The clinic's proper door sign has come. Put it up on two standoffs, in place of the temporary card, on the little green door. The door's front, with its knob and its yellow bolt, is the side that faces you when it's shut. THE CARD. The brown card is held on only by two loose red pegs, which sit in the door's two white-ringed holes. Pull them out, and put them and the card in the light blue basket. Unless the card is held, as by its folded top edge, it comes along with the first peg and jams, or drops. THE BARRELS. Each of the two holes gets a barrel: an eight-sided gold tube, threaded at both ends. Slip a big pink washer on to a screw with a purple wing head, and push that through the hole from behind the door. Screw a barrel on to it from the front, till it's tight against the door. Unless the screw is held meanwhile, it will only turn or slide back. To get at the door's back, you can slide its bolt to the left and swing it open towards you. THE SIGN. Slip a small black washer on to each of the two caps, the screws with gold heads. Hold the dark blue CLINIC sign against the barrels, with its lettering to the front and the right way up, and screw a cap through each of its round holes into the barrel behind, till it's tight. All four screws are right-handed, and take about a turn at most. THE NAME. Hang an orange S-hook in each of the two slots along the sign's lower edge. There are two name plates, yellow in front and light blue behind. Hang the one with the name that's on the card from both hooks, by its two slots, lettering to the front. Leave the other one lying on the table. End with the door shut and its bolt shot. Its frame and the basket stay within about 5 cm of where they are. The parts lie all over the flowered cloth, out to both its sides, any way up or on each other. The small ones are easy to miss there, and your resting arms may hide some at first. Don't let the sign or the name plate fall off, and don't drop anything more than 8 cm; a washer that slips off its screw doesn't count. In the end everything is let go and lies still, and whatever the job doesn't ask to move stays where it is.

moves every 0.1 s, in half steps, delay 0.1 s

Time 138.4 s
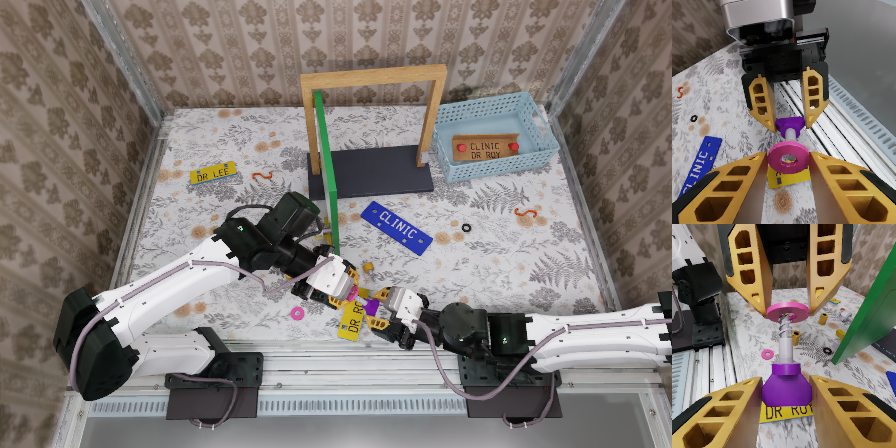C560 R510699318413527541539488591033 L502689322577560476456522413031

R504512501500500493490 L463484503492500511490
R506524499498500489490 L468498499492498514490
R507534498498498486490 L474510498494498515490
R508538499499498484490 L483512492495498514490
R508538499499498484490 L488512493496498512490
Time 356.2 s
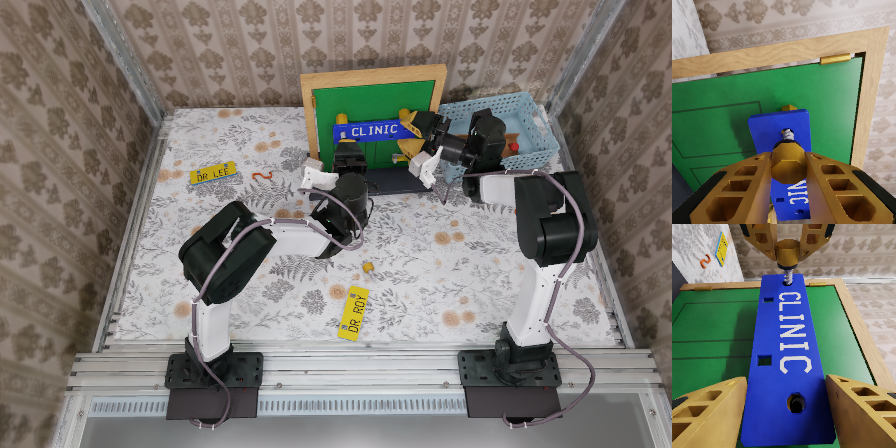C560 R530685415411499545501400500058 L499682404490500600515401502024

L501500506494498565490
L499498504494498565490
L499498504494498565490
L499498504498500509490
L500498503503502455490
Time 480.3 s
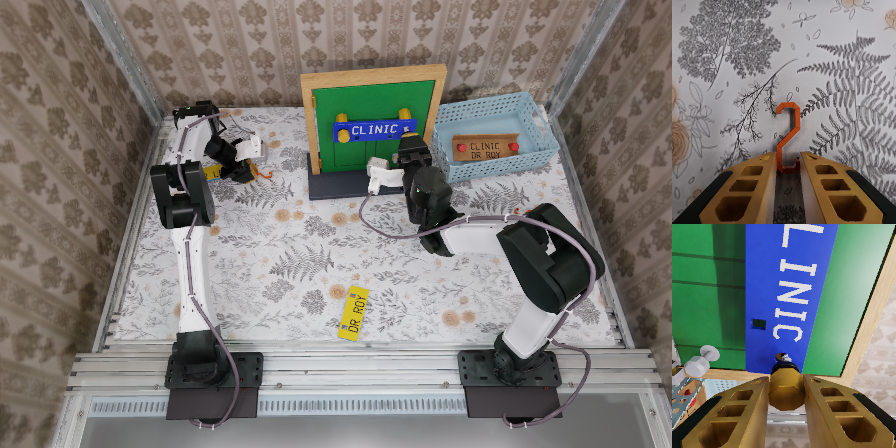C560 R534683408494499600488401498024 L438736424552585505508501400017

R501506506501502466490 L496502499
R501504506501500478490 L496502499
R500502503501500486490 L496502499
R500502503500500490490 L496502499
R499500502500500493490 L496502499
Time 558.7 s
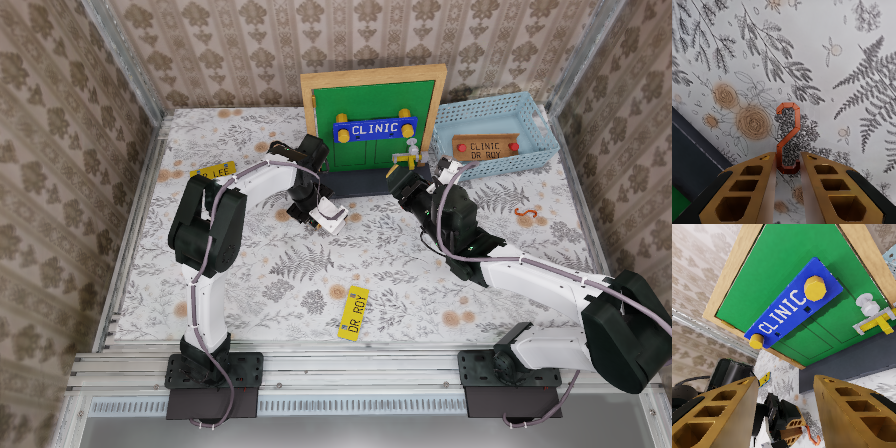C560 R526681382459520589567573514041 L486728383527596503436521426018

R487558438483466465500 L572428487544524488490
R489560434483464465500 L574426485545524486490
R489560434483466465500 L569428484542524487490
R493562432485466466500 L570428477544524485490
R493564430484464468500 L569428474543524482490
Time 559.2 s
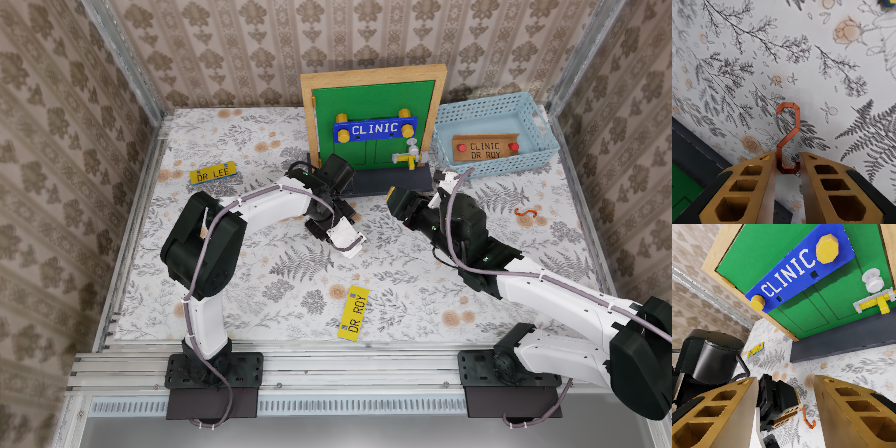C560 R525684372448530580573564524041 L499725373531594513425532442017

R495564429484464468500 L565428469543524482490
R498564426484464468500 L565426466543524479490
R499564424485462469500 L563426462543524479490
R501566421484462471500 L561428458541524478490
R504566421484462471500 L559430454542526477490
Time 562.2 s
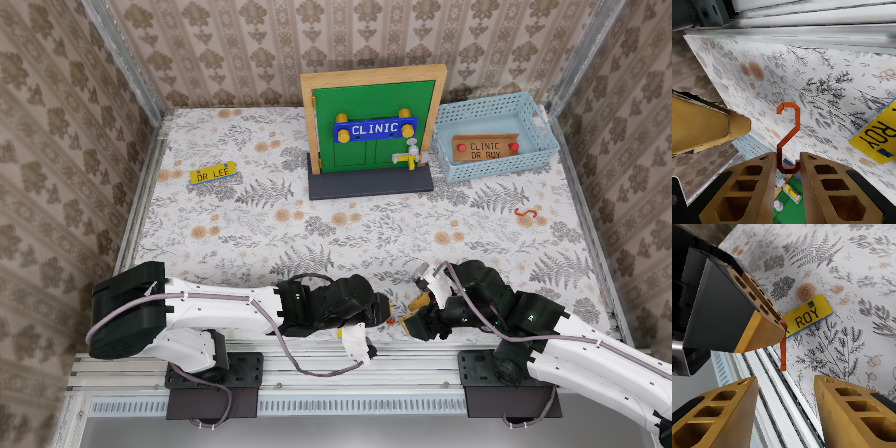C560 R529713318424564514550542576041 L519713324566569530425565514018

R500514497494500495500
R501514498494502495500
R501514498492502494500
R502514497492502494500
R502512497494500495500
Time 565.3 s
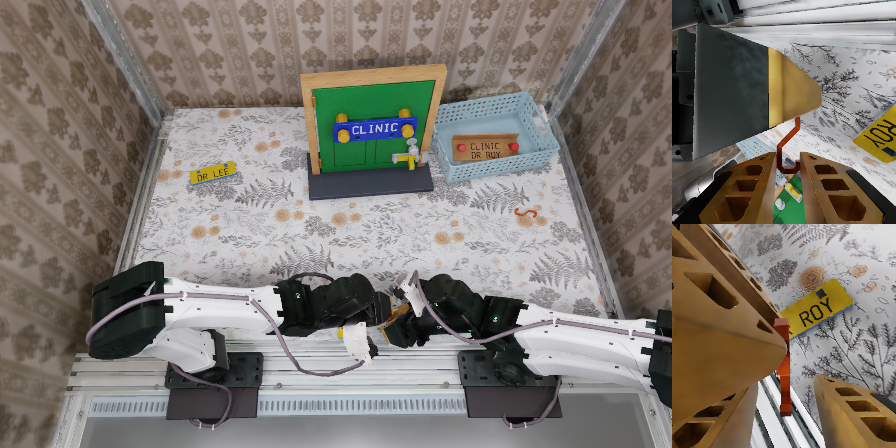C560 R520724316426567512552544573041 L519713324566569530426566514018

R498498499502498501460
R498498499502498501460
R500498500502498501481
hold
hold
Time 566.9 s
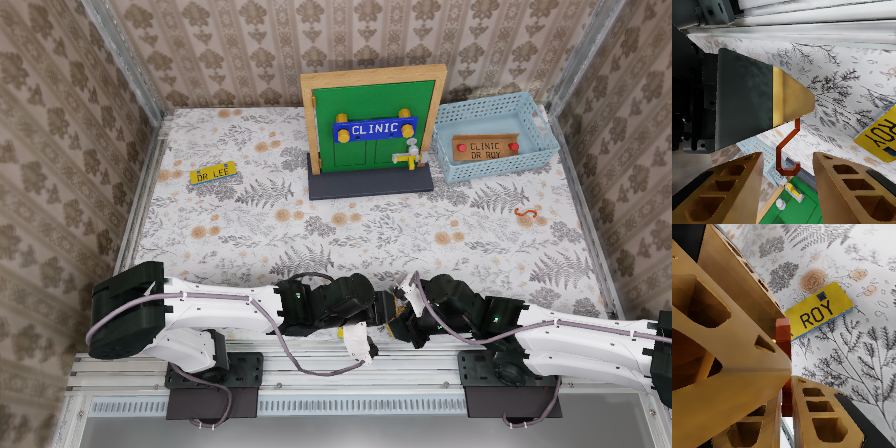C560 R520724317426566513551543575005 L519712324566569530426566514038

hold
hold
L480482493
L462462484
L465462484
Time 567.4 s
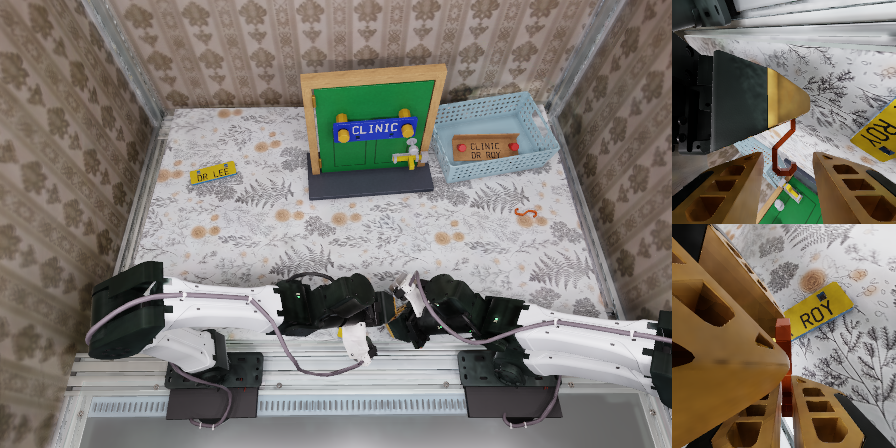C560 R520724317426566513551543575005 L518712324565570530425564514038

L477470488
L488494493
L492504494
L496500495
L498498496
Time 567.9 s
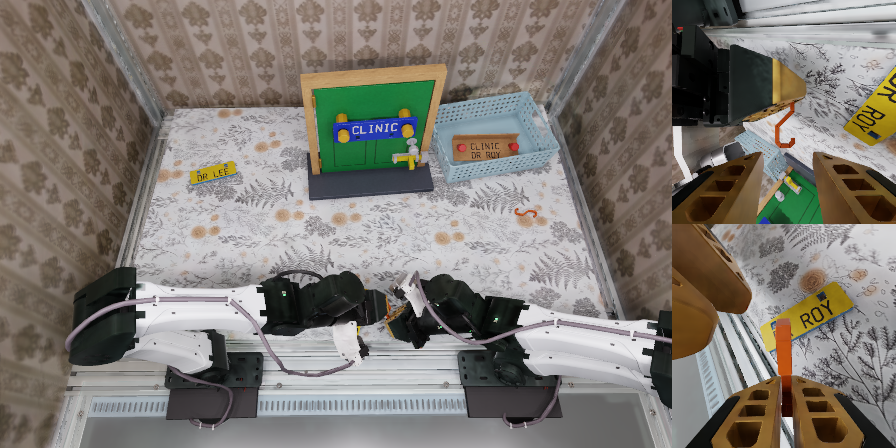C560 R520724317426566513551543575005 L514708323566569530425565514038

L498498496
L500496497
L500496497
hold
hold
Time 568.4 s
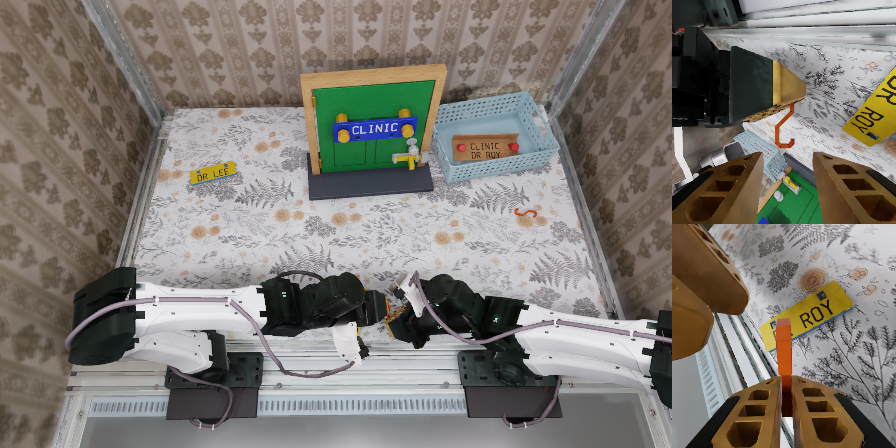C560 R520724317426566512551543575005 L514708323565569530425565513038

hold
R501482526509510502496
R501464553518518503496
R493454580525526506496
R483444597532530507496
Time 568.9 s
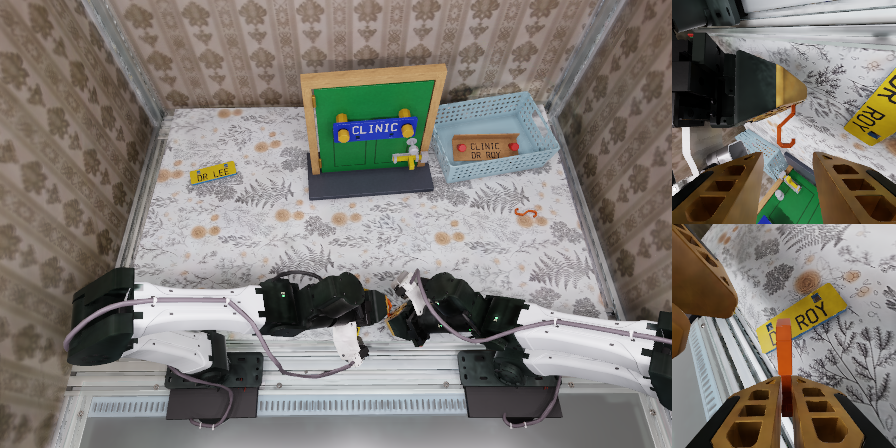C560 R521724318426566514552543574005 L514707323566569530426565513038

R475442591533526509496
R469436599537528510496
R471434606540530513496
R473430600539528514496
R474424608542530514496
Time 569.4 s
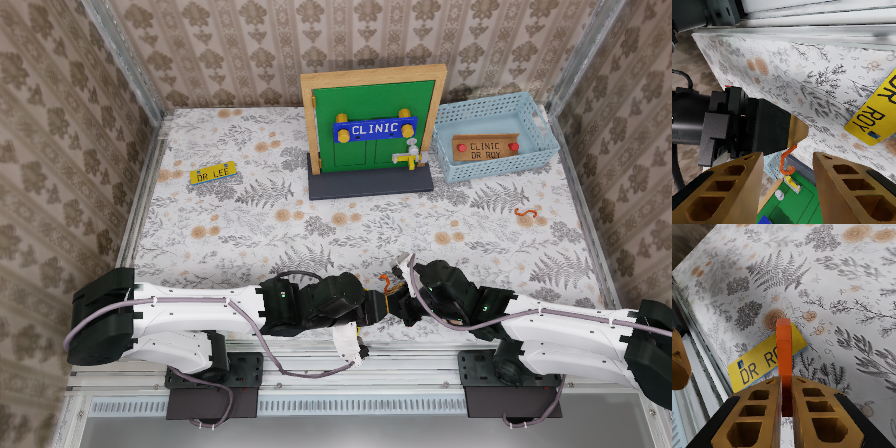C560 R519722332431564534565533569005 L514707323566569530426565513038

R476422612542532514496
R479426602540530513496
R482424604540532513496
R486420606542534514496
R488424600539532511496
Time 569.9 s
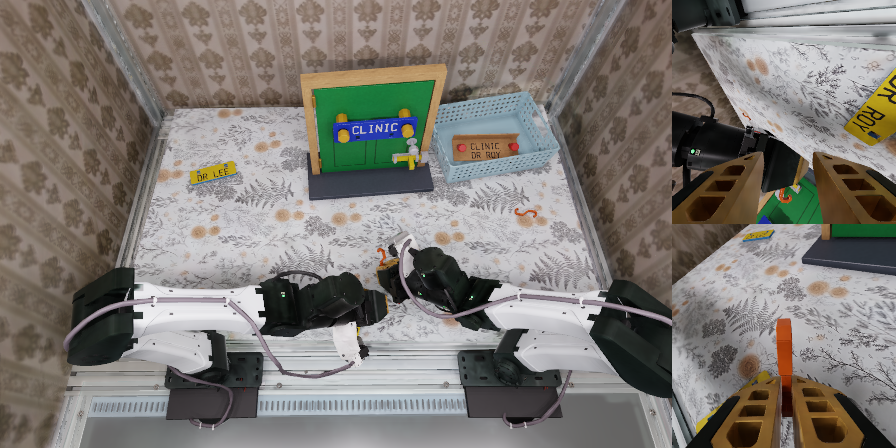C560 R517718347436556554574524563005 L514707323566569530426565513038

R492420604540532513496
R494418608543534512496
R497424598540532510496
R500422600540534510496
R502418604543536509496
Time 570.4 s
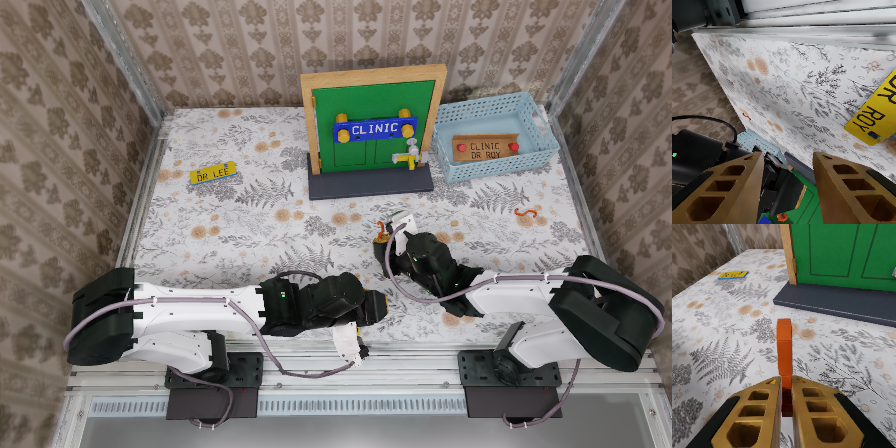C560 R516713362446545571583517553005 L514707323566569530426565513038

R504424595538532509496
R510426597540534507496
R513424600542536507496
R513430590538532506496
R518430590538534506496
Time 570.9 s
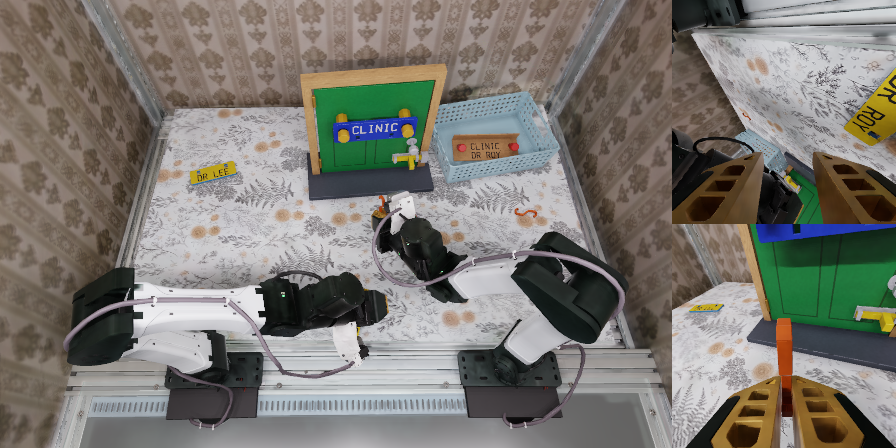C560 R517709378458532585591509541005 L514707323566569530426565513038

R522428594541538505496
R520436584536534505496
R528442586535536503496
R534444582535536503496
R531448578532536504496
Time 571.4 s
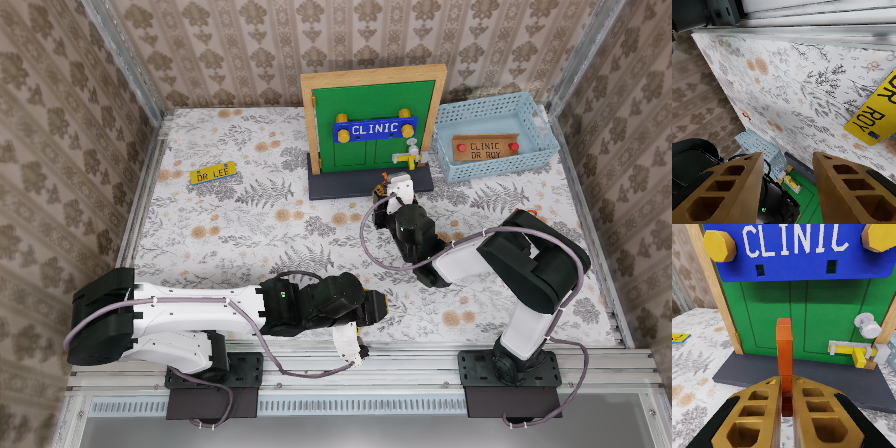C560 R519704392473518595596503527005 L514708323566569530426565513038

R526456569528530503496
R520458557522522504496
R518462553518518503496
R515468546515516504496
R510474540512514501496
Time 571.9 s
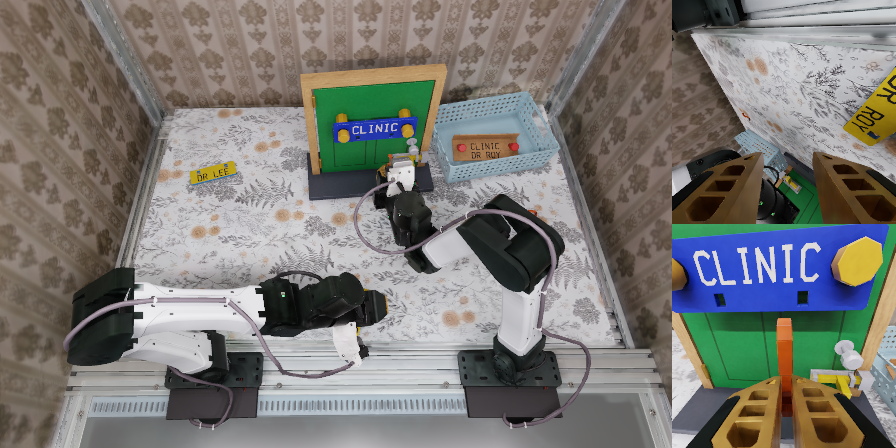C560 R523701404484507598599501516005 L514708323566569530425565513038

R508478533510512500496
R509480532510512500496
R509480532509512502496
R509482532509512502496
R509482529509512502496
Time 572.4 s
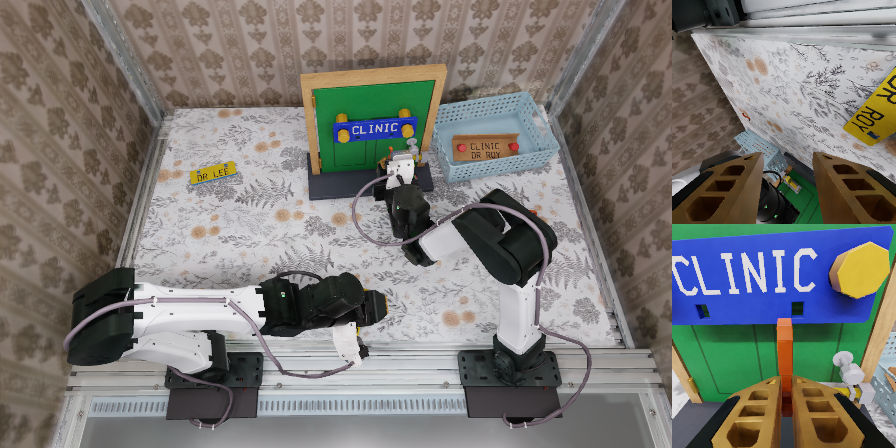C560 R523701408486505599599501514005 L514708323566569530425565513038

R509482522507510500496
R510482517507510500496
R509482514507508500496
R508482513506508502496
R508482513506508502496
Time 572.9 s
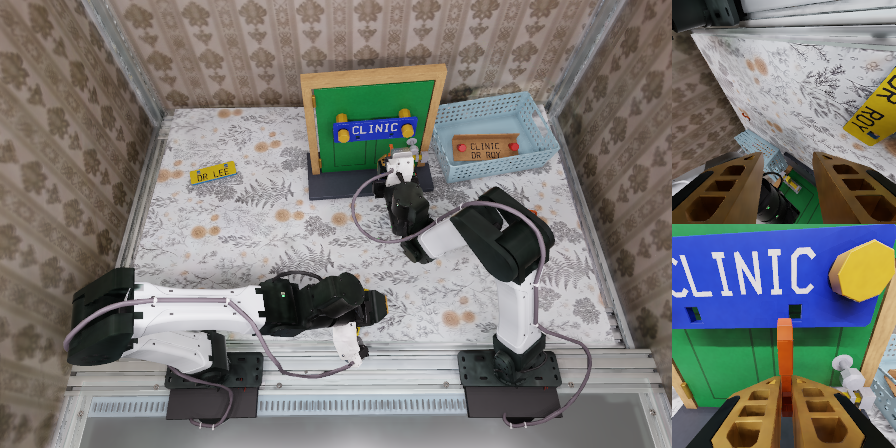C560 R523701410487504599599500513005 L514708323566569530425565513038

R505482514506508502496
R504486511506508502496
R505492506504506501496
R505498504
hold
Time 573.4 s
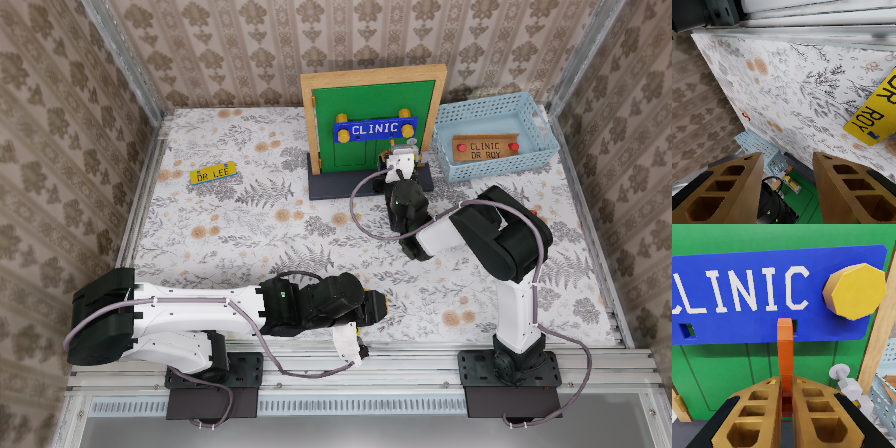C560 R524698411491501600600501509005 L514708323566569530425565513038

hold
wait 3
R498504503
R500508507
R500510510
R499510512
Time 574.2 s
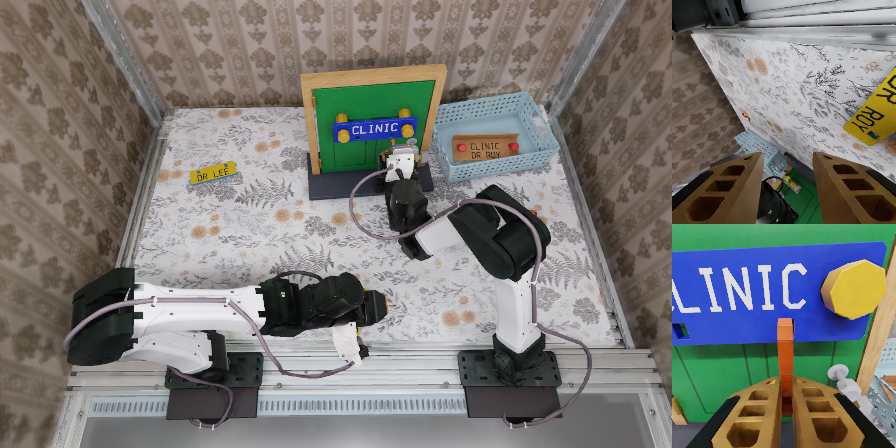C560 R524699412492501600600500508005 L514708323566569530425565513038

R499508512
R496508512
R496504509
R494502505
R493498502
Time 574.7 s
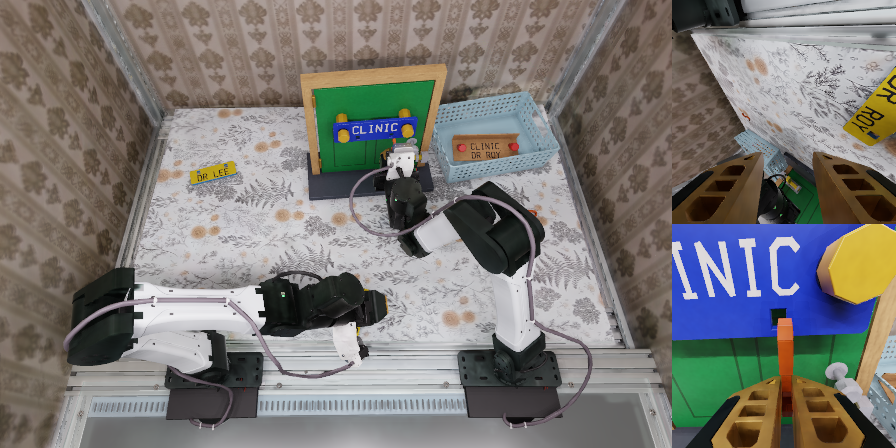C560 R525701415494501600600500506005 L514708323566569530425565513038

R493498502
R493500502
R492502504
R492502504
R492502504
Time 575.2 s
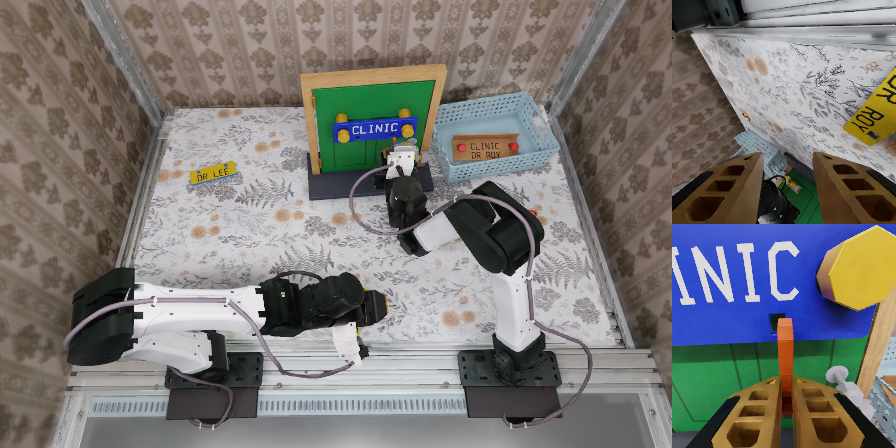C560 R525701415494501600600501506005 L514708323566569530425565513038

R493502502
R492504501
R491504498498494499496
R491504498498494499496
R491504498
R493504500
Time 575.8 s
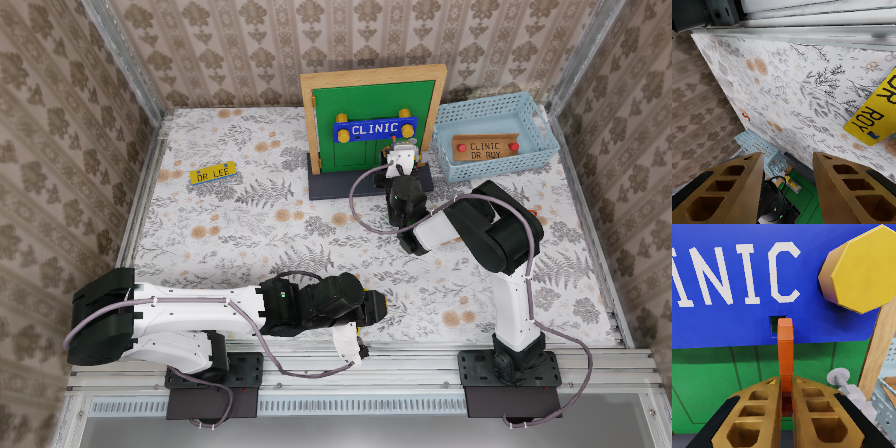C560 R525700416493500600600501507005 L514708323566569530425565513038

R496504499
R498504499
R500504500
hold
R501504498
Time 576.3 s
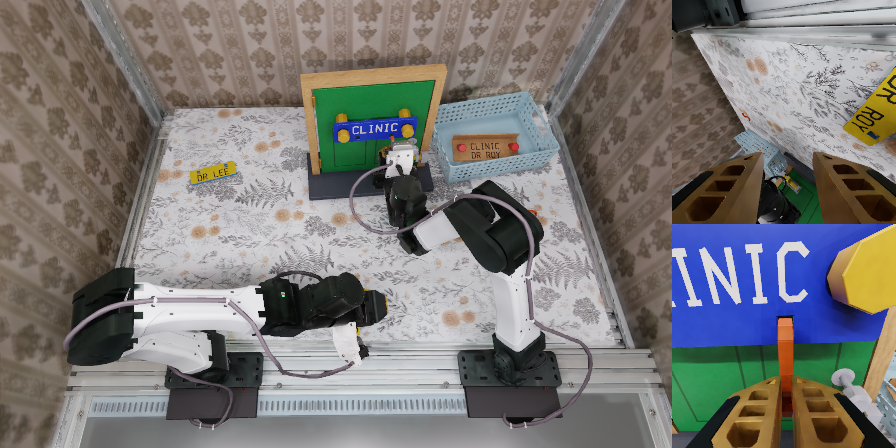C560 R524700416491500600600501509005 L514708323566569530425565513038

R501504498
R503504500
R503504500
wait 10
R498504499
R496504499
R496504499
R494504501
R494502501
R494502501
R496500499
R496498499
hold
hold
R499496502
R499496502
R499496502
R499496502
R499496502
R499494502
R499494502
R499496502
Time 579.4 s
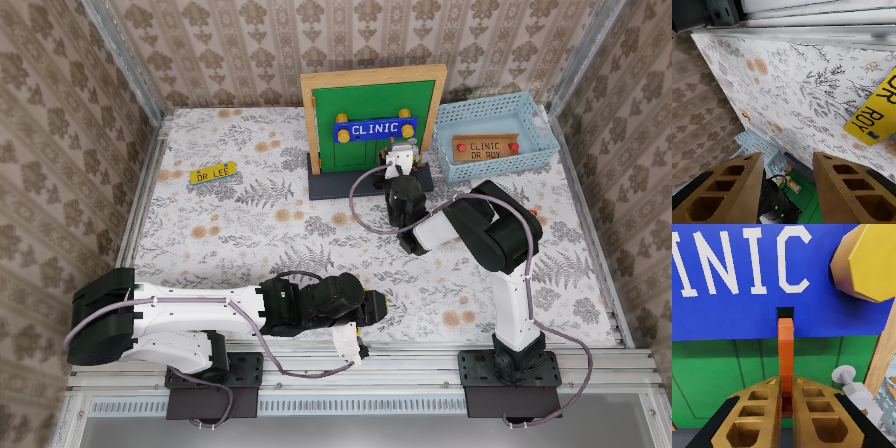C560 R524702416491502600600500509005 L514708323566569530425565513038

hold
hold
hold
R502498501
R503498502
R503498502
R500496503
R499496502
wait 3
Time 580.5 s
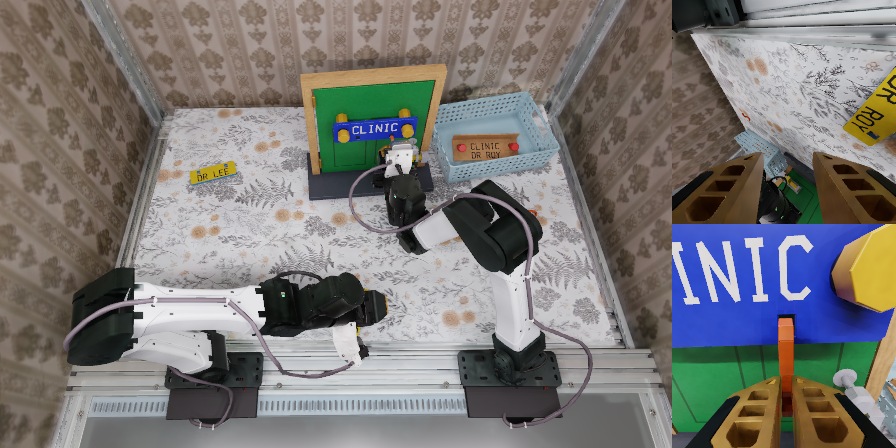C560 R524701416491501600600501509005 L514708323566569530425565513038

R502500501
R500500503
R500498503
R501498506
R501500506
R502500507
R502502507
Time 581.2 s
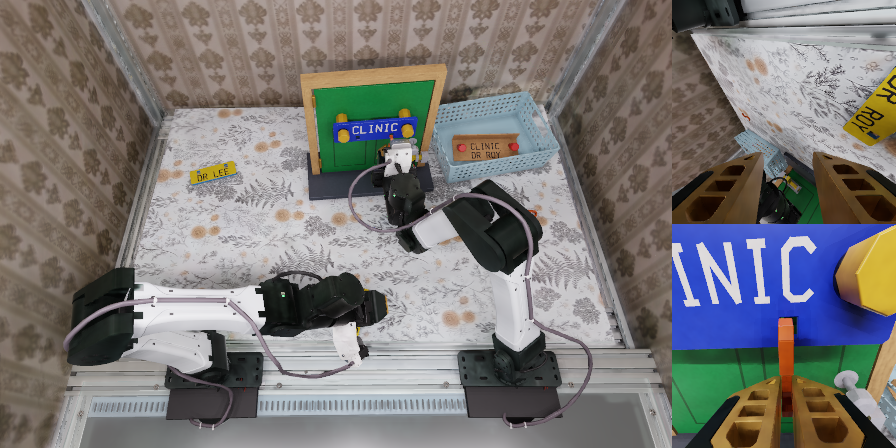C560 R524700417491501600600501509005 L514708323566569530425565513038

R502504507
R502504507
R501506506
R501506506
R500506507
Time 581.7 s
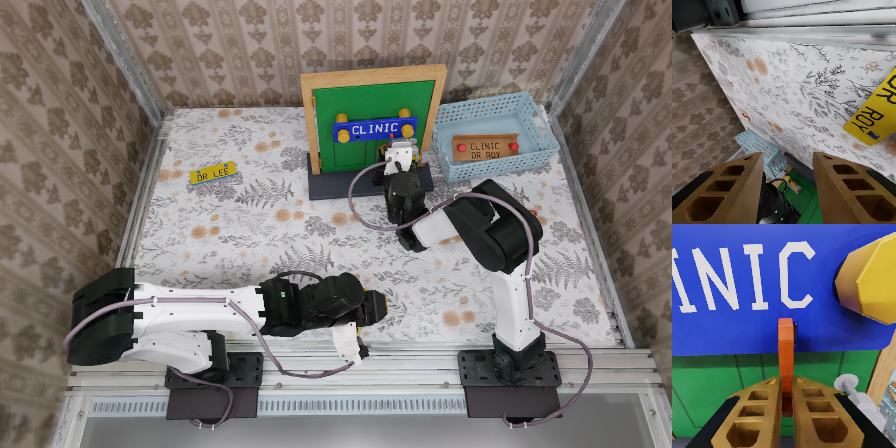C560 R524700418492501600600501508005 L514708323566569530425565513038

R500506507
R501504506
R502502504
hold
hold
hold
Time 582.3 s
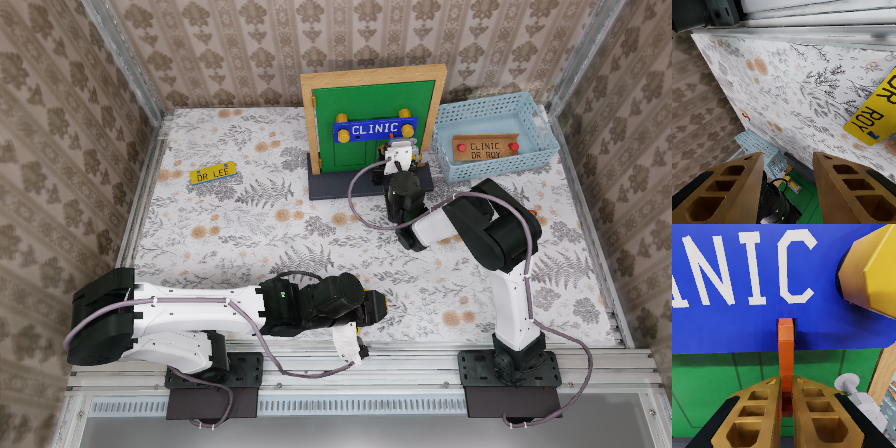C560 R524701418492501600600500508005 L514708323566569530425565513038

R500500503
R499500504
R499500504
R499500504
R499500504
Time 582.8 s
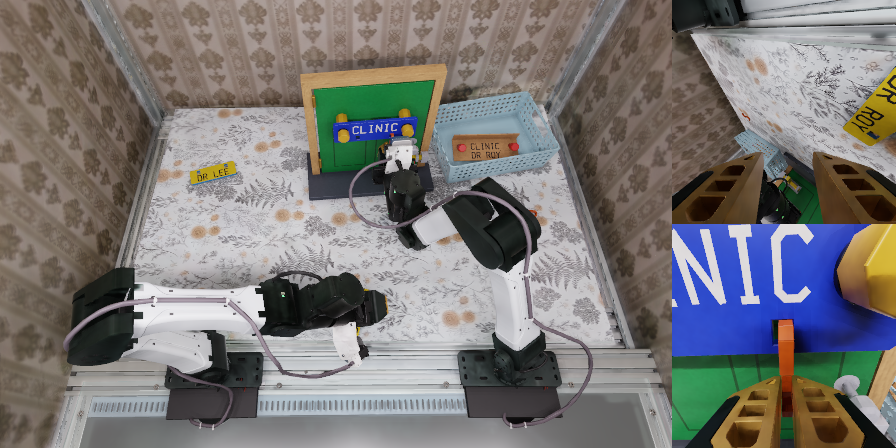C560 R524701419492501600600500508005 L514708323566569530425565513038

hold
R499500504
hold
R499502504
R499502504
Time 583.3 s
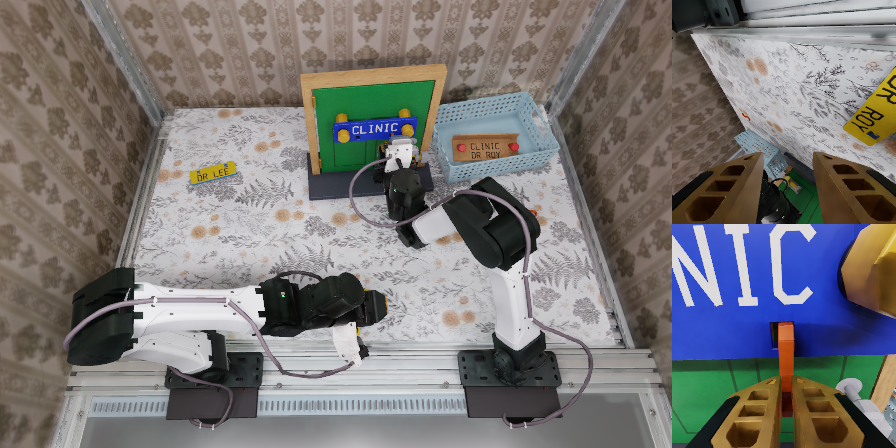C560 R524701420492501600600500508005 L514708323566569530425565513038

R500504503
R500506500
R500508500
R500508500
R501508498
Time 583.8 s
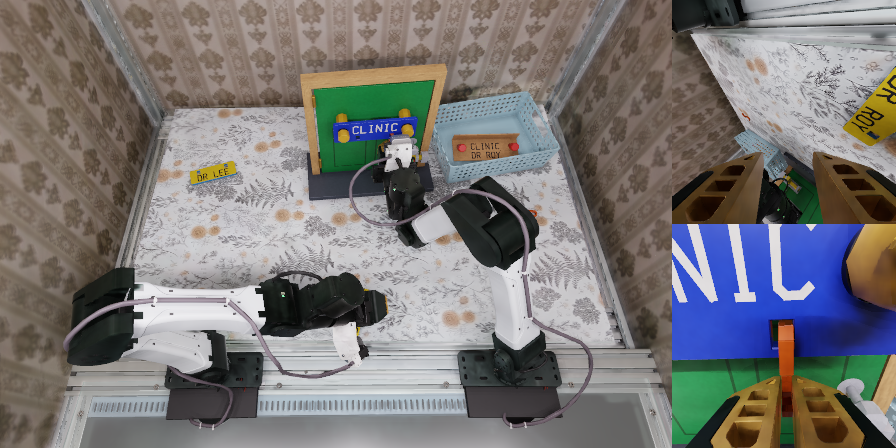C560 R524702421491501600600500509005 L514708323566569530425565513038

R500504497
R501506498
R501506498
R501506498
hold
hold
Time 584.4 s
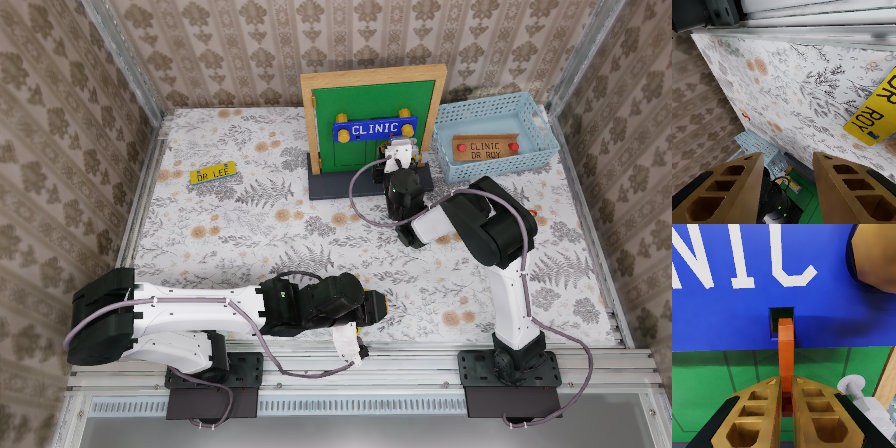C560 R524703421492502600600500508005 L514708323566569530425565513038

hold
hold
hold
hold
hold
hold
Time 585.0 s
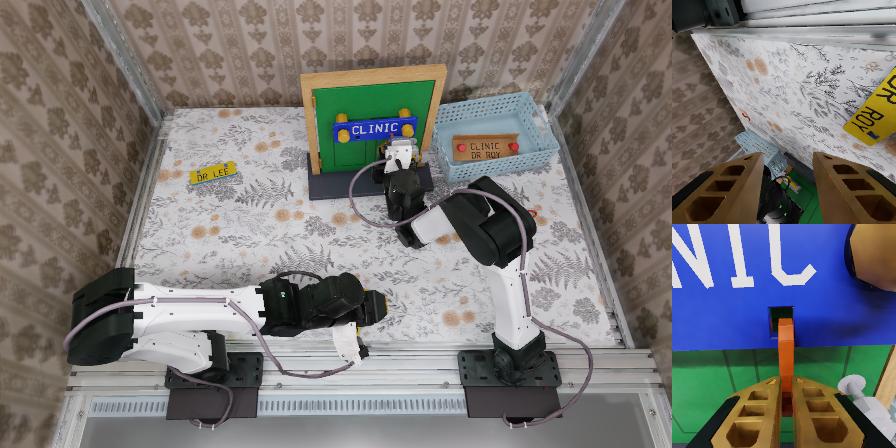C560 R524703421491501600600501509005 L514708323566569530425565513038

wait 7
R497502498
R495502496
R495500496
R494500498
R494500498
R492500497
R494500498
R494500498
R496500499
R496500499
hold
hold
R496500499
R496500499
R496500499
hold
hold
hold
hold
